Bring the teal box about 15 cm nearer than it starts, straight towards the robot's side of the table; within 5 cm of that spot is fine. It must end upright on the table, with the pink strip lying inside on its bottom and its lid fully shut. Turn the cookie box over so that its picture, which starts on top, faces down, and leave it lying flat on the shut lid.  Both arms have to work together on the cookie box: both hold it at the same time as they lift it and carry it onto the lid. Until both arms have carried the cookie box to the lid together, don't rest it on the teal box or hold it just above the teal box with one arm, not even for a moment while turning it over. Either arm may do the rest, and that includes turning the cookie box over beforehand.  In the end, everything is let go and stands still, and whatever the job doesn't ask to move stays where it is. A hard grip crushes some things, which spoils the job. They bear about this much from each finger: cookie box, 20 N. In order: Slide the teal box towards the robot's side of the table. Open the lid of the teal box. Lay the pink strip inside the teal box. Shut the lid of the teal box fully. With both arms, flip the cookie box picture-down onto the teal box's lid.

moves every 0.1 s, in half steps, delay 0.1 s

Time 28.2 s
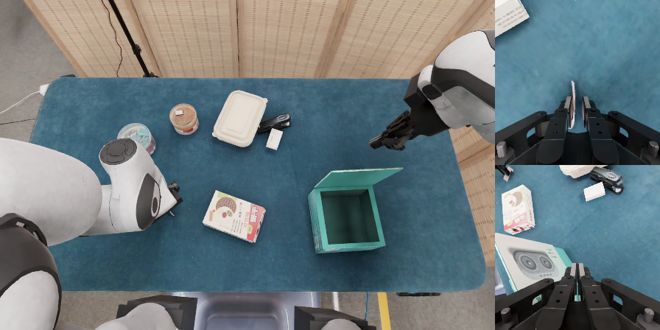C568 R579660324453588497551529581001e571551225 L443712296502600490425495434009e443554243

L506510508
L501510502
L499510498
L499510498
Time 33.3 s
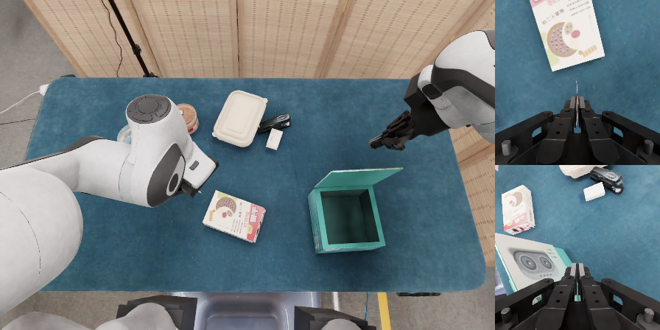C568 R579660324453588497551529581001e571551225 L468685305503600494443497418003e440549221

L575482491497478497497
L579486485497478497497
L593488481497474497497
L574490483497480497497
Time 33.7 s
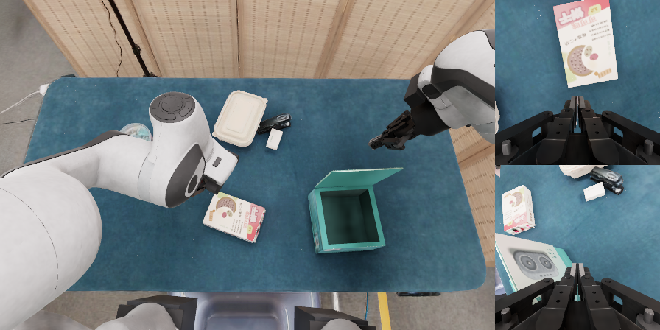C568 R579660324453588497551529581001e571551225 L479682305504600495452498412003e441549220

L577494480497480497497
L579498476497478497497
L589500472497476497497
L573500477497482497497
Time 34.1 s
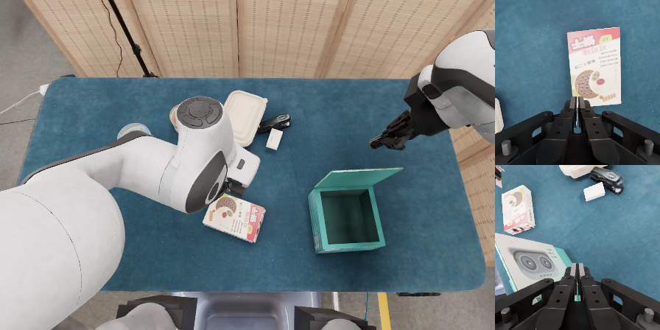C568 R579660324453588497551529581001e571551225 L490681302505600496460498408003e443549220

L576502478498482496497
L579502476500478496497
L589502474500476496497
L574502479500480496497
